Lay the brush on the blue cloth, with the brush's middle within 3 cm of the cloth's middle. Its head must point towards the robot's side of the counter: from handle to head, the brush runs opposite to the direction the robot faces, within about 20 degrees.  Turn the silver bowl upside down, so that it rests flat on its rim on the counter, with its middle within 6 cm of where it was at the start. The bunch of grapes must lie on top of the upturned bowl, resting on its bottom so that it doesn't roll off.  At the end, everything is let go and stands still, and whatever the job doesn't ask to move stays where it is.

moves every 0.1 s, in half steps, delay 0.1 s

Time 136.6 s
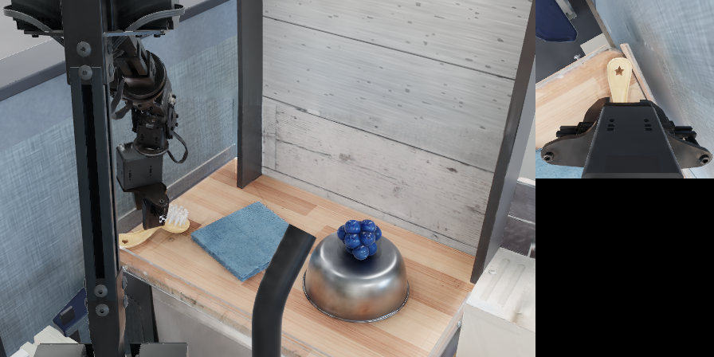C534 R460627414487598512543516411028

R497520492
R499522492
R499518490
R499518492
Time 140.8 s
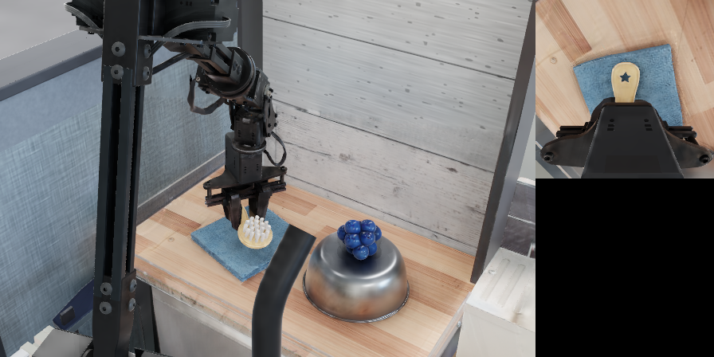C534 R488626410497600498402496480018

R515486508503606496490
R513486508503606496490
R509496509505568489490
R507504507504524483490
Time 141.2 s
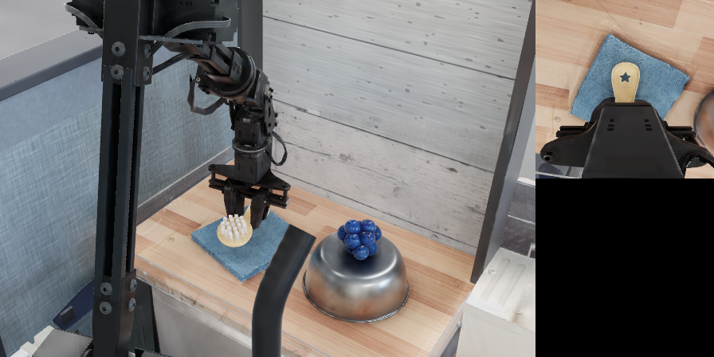C534 R489626411499600499413500549018

R503506506502510486490
R501500508503502492490
R505500507503502490490
R509502507500508486490
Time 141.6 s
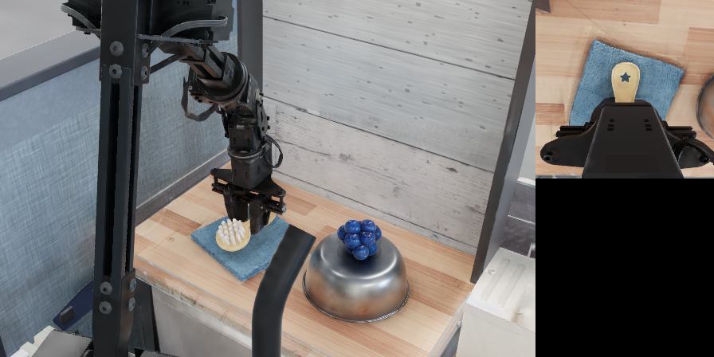C534 R490628411506600499417505556018

R507506507500508484490
R505506507500508484490
R505504509500508486490
R505500507501504492490
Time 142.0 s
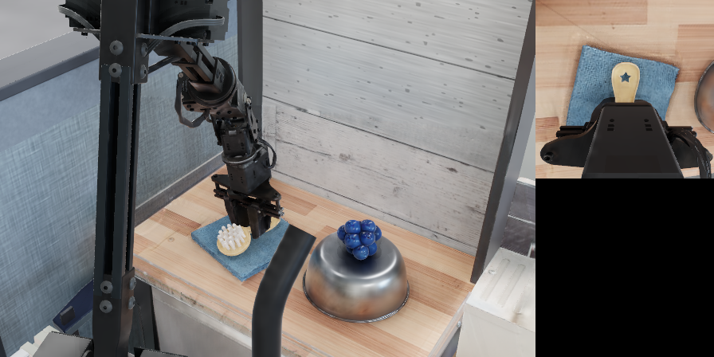C534 R490630411515599497423514563018

R505498507
R505498507
R505498507
R505498507
R505498507
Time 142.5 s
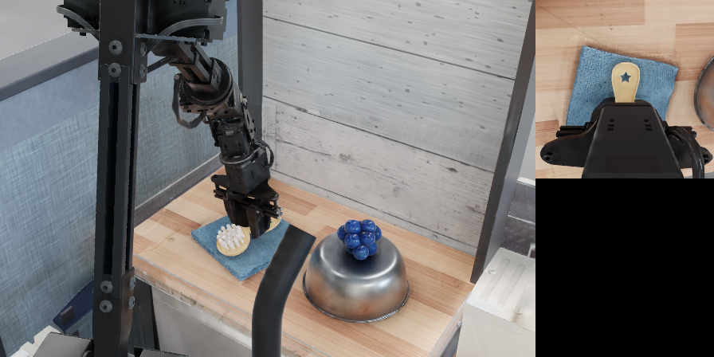C534 R490630411516599497424514563018

R505498505
R504498503
hold
R502500502500500498517
R502500500498500500517
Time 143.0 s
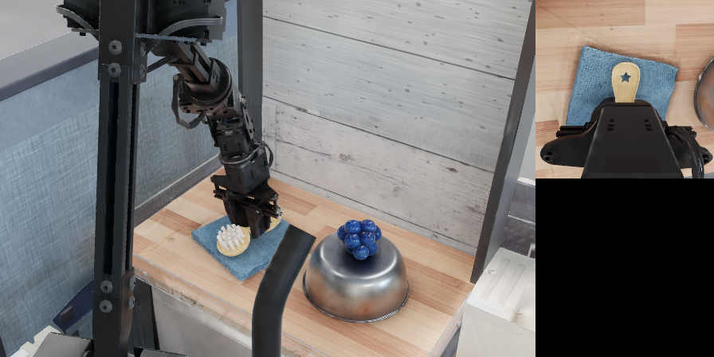C534 R490630411517599497423515562020

R502502500498500500514
R500494502
hold
hold
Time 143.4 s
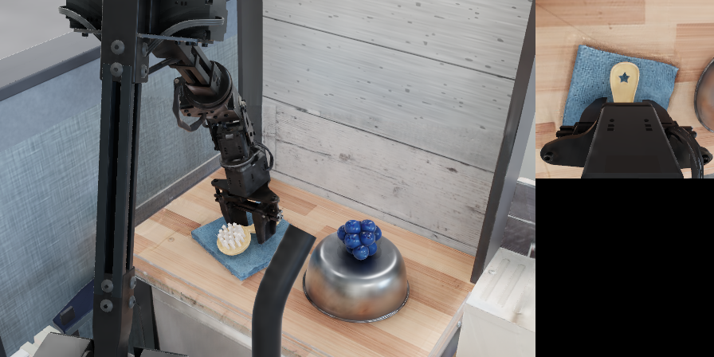C534 R490631411517598496423516562034

hold
R498466502
R496438502
R494408497504500500517
R487388494506500499516
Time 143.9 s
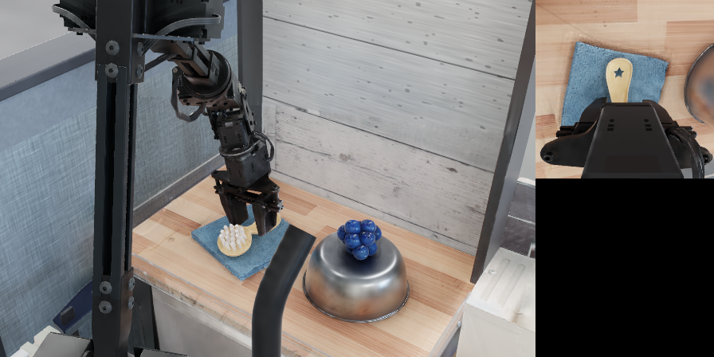C534 R490623410517598493424518563040

R484404488506498499510
R482426486506498499500
R487460490
R492482497
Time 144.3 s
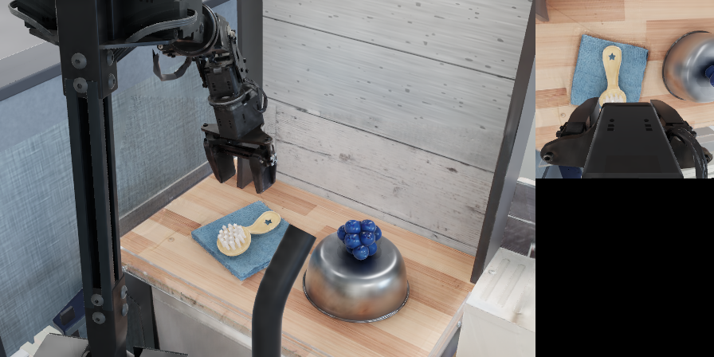C534 R488608407518598496424517563049

R496494498
R496496498
R496496498
R496496498
R498496498
hold
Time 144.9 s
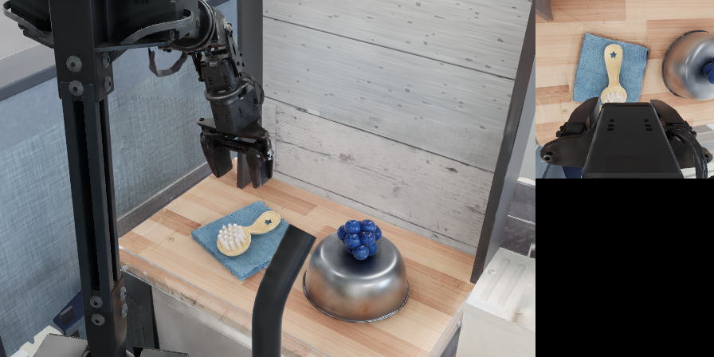C534 R487608407518598496424516563049

hold
hold
hold
hold
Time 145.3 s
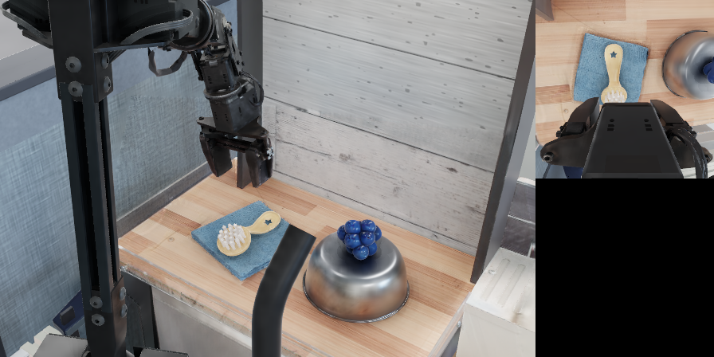C534 R487608407518598496424516563049

hold
hold
hold
hold
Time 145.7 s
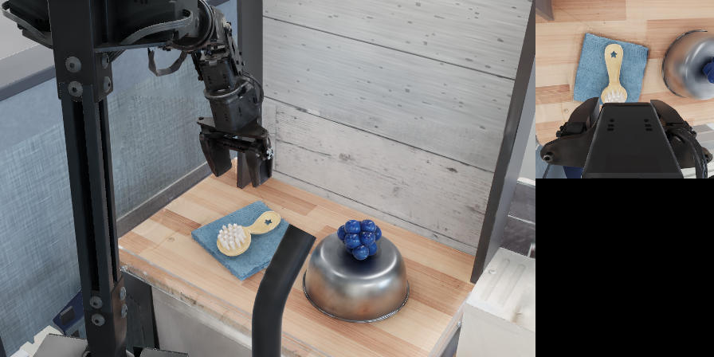C534 R487608407518598496424516563049

hold
hold
hold
hold
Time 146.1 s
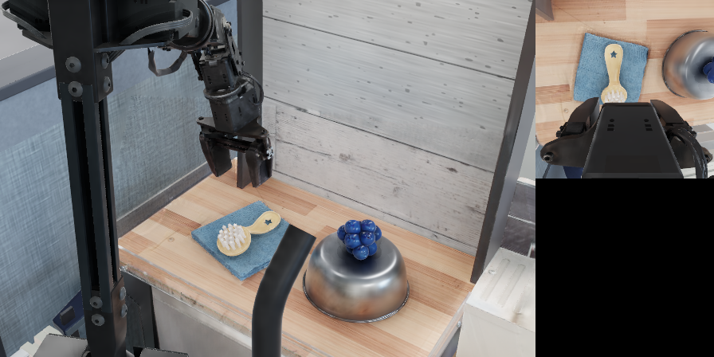C534 R487608407518598496424516563049

done
